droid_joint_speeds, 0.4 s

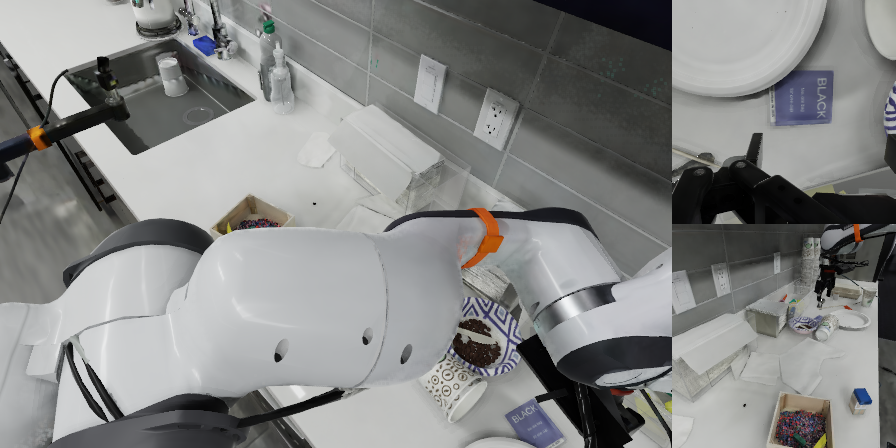R joints -26 37 0 -75 0 113 -15, 659 -313 121, 0 0 -100, 19 98 0, 88. Camera 268 -296 769, 37 53 -76, 82 -57 0

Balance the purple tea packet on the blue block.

[-0.02, 0.12, 0.01, 0.03, 0.00, 0.09, -0.10, 0.00]
